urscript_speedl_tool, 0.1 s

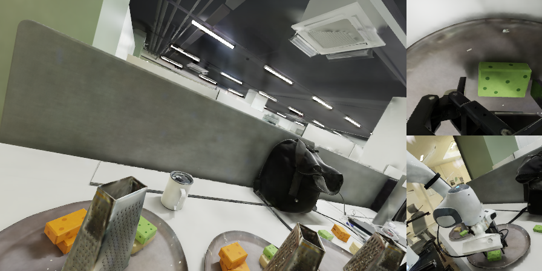R 766 319 393, -19 98 10, -41 1 -91, 81. Camera 346, 6 16 99, 93 -36 0

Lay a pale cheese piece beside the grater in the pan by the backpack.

speedl(in_tool([-0.010, -0.118, -0.096, -0.03, 0.08, -0.03]), a=5)
rq_move(25)
